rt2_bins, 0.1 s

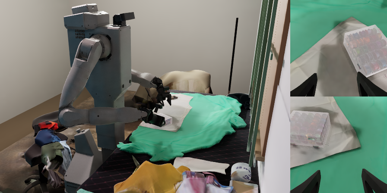R 413 -85 103, 25 79 -56, 95 -32 -2, 57. L 368 223 108, 56 -62 -56, -74 -67 1, 57. Camera 885 -1651 879, -33 88 -34, 94 35 0

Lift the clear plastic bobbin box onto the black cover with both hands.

0 127 134 125 126 130 137 110 123 126 125 130 131 120 106
